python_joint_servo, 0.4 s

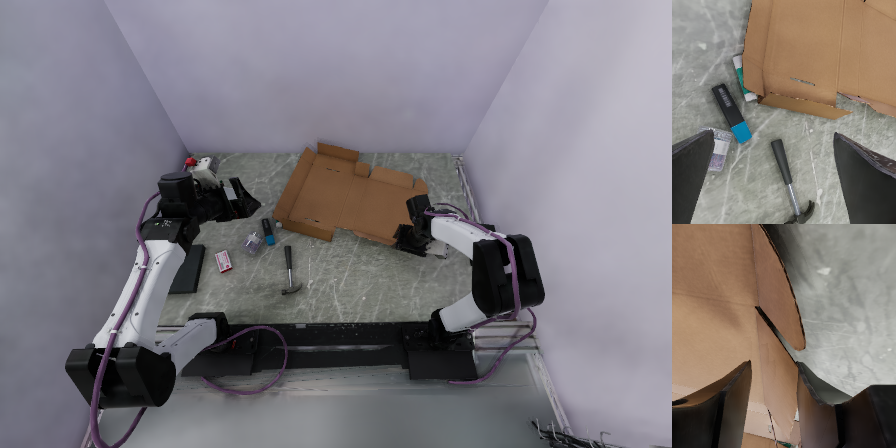R joints 10 89 47 -35 2 115, 297 -224 37, 22 1 -98, -94 27 -21, 33. L joints 1 60 53 -26 22 -14, 313 238 235, 78 -37 -50, -17 -90 41, 90. Camera -124 5 855, 52 -3 -86, -2 -100 2
right.servo_j([0.181, 1.560, 0.823, -0.617, 0.030, 2.013])
right.gripper.move(0.033)
left.servo_j([0.021, 1.051, 0.933, -0.460, 0.391, -0.241])
left.gripper.move(0.090)

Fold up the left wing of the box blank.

right.servo_j([0.155, 1.591, 0.890, -0.649, 0.027, 1.990])
right.gripper.move(0.000)
